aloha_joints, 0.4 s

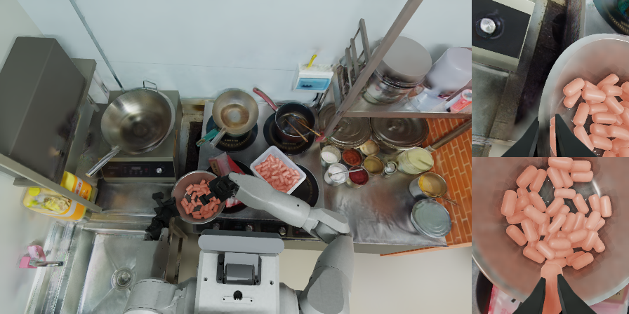R joints -42 -26 69 105 29 -27 76, 430 113 154, 0 34 -94, 76 61 22, 9. L joints -34 16 8 -122 45 34 -13, 404 312 96, 80 -7 -60, 18 -92 34, 13. Camera 76 18 1408, 40 1 -92, 6 -100 2
[-0.593, 0.271, 0.142, -2.131, 0.790, 0.593, -0.222, 0.15, -0.728, -0.450, 1.213, 1.833, 0.509, -0.477, 1.330, 0.10]

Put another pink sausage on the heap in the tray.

[-0.593, 0.272, 0.138, -2.130, 0.789, 0.595, -0.221, 0.09, -0.682, -0.589, 1.097, 1.834, 0.450, -0.516, 1.288, 0.05]
